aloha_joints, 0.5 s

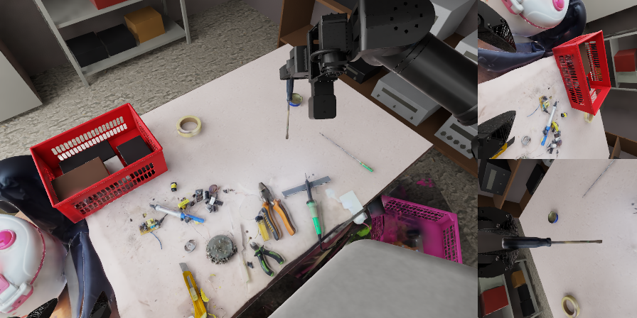R joints -90 -50 68 -83 42 -41 76, 641 -299 331, 60 -14 -79, 29 96 5, 20. L joints 20 9 28 -154 -13 75 -54, 372 330 163, 77 -22 -59, -26 -96 2, 92. Camera 147 61 823, 52 -22 -83, -39 -92 0
[0.355, 0.159, 0.486, -2.691, -0.231, 1.302, -0.950, 1.00, -1.562, -0.872, 1.196, -1.444, 0.728, -0.716, 1.320, 0.21]

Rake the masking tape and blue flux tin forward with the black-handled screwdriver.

[0.355, 0.159, 0.486, -2.691, -0.231, 1.302, -0.950, 1.00, -1.589, -0.898, 1.181, -1.430, 0.853, -0.718, 1.236, 0.00]
